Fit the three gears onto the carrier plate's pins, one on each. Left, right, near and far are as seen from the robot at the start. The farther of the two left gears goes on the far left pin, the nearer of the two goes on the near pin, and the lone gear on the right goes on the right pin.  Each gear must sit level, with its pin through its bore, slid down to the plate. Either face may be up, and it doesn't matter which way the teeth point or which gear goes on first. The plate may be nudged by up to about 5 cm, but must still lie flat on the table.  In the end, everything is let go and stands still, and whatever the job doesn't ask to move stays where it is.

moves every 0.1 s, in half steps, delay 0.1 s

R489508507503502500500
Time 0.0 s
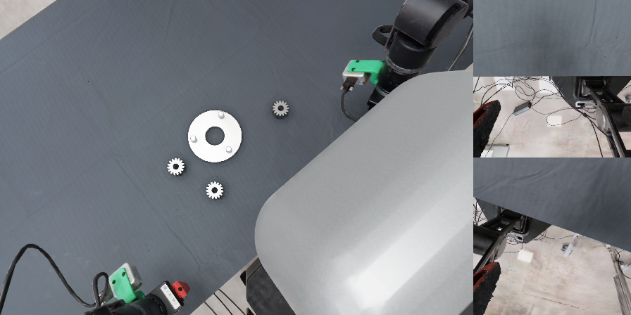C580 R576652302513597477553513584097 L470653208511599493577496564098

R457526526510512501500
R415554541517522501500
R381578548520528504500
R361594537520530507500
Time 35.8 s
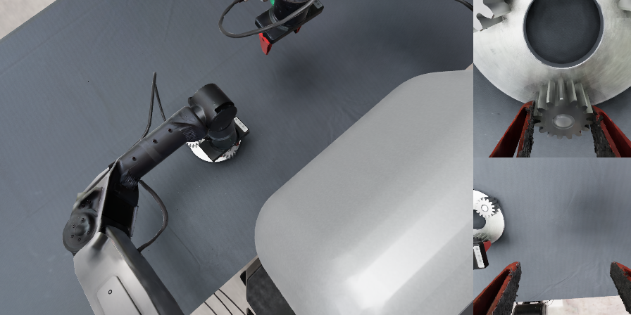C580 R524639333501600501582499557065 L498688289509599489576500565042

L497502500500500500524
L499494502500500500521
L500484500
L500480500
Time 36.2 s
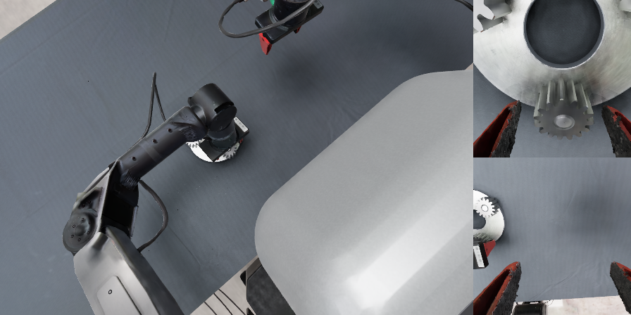C580 R524639333501600501582499557065 L498688289509599489576500565065

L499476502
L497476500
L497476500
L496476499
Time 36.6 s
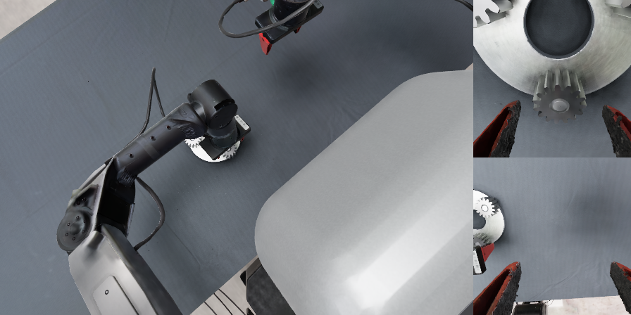C580 R524639333501600501582499557065 L499684289509599490576500565065

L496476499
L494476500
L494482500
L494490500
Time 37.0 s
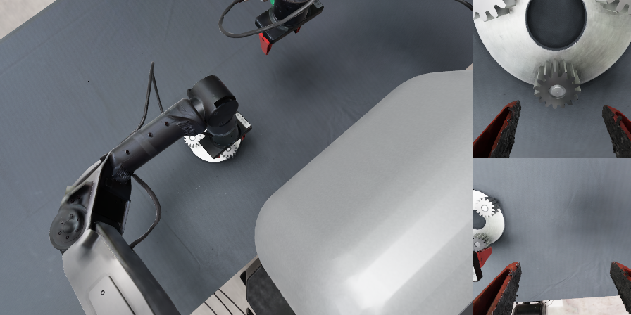C580 R524639333501600501582499557065 L499680289509599490576499564065

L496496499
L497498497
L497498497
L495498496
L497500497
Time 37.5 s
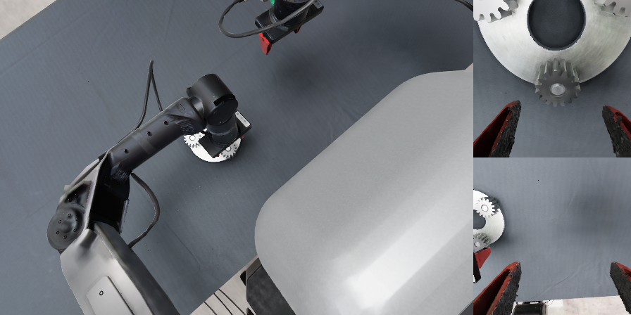C580 R524639333501600501582499557065 L499680289509599490576499564065

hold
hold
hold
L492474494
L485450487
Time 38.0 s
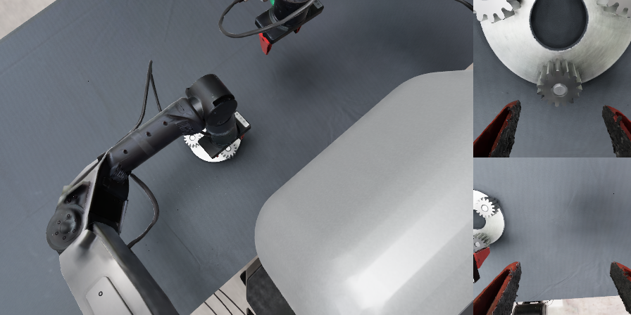C580 R524639333501600501582499557065 L499679288510599489576500565065

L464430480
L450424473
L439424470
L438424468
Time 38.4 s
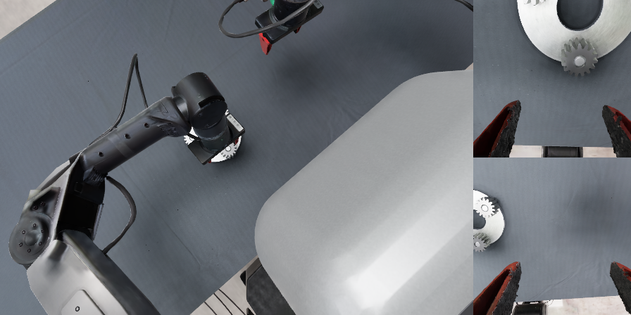C580 R524639333501600501582499557065 L494667283510599488577500564065

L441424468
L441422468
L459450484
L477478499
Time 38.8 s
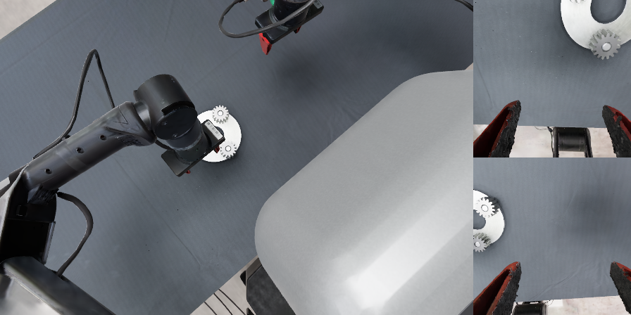C580 R524639333501600501582499557065 L484654276509599488576501565065

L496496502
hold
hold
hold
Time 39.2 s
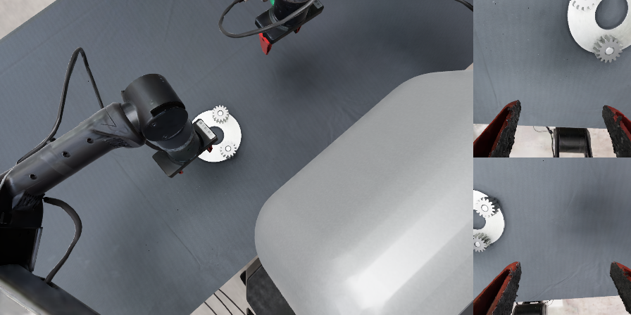C580 R524639333501600501582499557065 L482652276508599489576501565065

hold
hold
hold
hold
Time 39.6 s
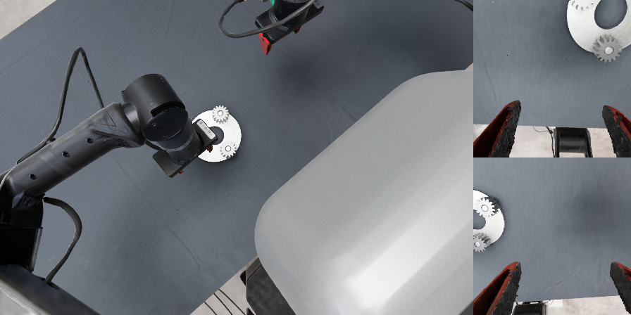C580 R524639333501600501582499557065 L483652276509599489576500565065

hold
hold
hold
hold
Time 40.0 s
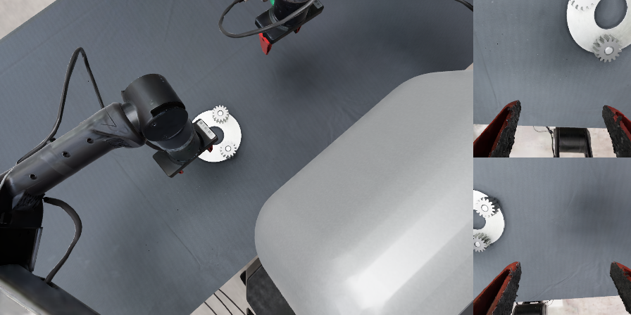C580 R524639333501600501582499557065 L483652276509599489576500565065

hold
hold
hold
hold
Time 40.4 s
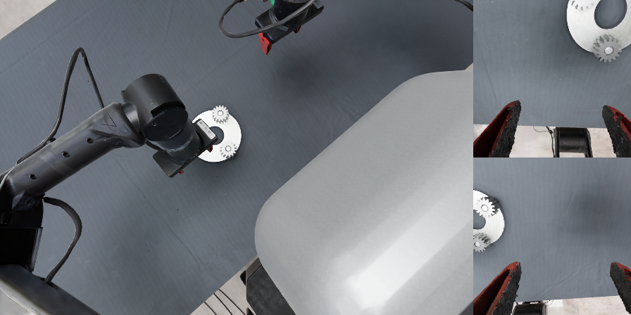C580 R524639333501600501582499557065 L483652276509599489576500565065

done
